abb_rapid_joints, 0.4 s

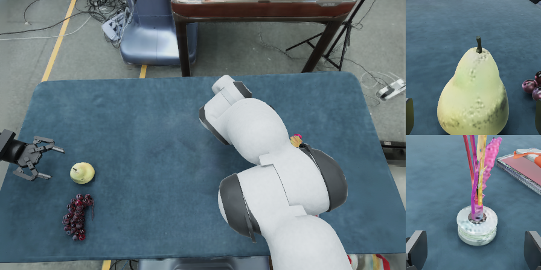R joints 20 62 -11 -74 -26 78 105, 529 -293 45, -62 -68 -40, -74 67 0, 70. L joints 36 56 11 -79 -39 69 114, 449 484 87, -21 -91 -37, -98 22 2, 85. Camera 226 -27 851, 40 1 -91, 2 -100 -1
T_ROB_R: MoveAbsJ [19.7,61.9,-11.4,-73.7,-25.7,78.5,104.8], vmax, fine, tool0;
T_ROB_R: g_MoveTo 70.1;
T_ROB_L: MoveAbsJ [35.5,55.6,11.4,-78.5,-39.0,68.9,113.7], vmax, fine, tool0;
T_ROB_L: g_MoveTo 84.8;

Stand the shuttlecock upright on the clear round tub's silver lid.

T_ROB_R: MoveAbsJ [19.4,60.1,-11.6,-78.4,-26.0,81.6,105.8], vmax, fine, tool0;
T_ROB_R: g_MoveTo 70.2;
T_ROB_L: MoveAbsJ [35.3,55.4,11.5,-78.8,-39.0,68.9,113.7], vmax, fine, tool0;
T_ROB_L: g_MoveTo 85.0;
